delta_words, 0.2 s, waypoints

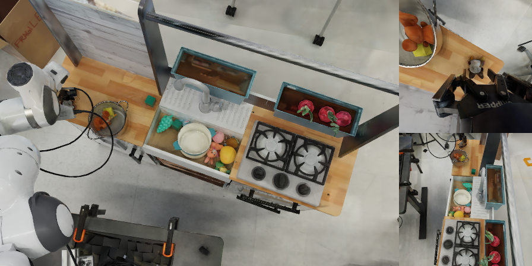R -490 1229 398, -2 99 10, -99 0 -15, 65. Camera 1267, -1 97 22, 100 1 0

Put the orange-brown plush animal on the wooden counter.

R up 3 near 1 tipaway 0 close 1
